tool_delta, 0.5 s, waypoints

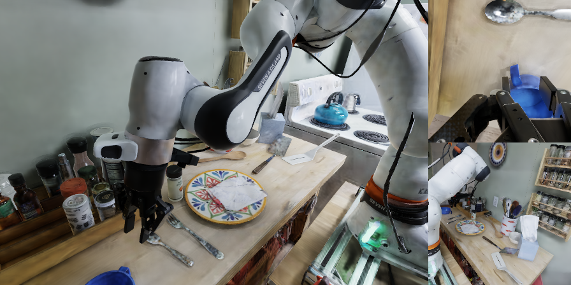R -145 367 301, -18 97 -19, 88 7 -47, 40. Camera 472, 2 45 89, 100 -4 0

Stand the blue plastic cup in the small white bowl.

R477496503483500469501
